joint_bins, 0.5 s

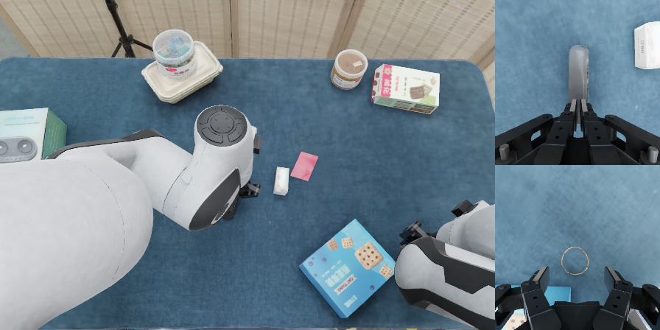R joints -48 2 28 -162 -5 164 -15, 342 -368 56, -1 0 -100, -71 -71 1, 66. L joints -16 14 -8 -139 4 153 -62, 447 46 73, 0 0 -100, -20 -98 0, 5. Camera 227 -2 827, 36 2 -93, 8 -100 1

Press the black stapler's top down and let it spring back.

129 135 122 129 114 133 137 197 129 128 127 129 128 126 128 0
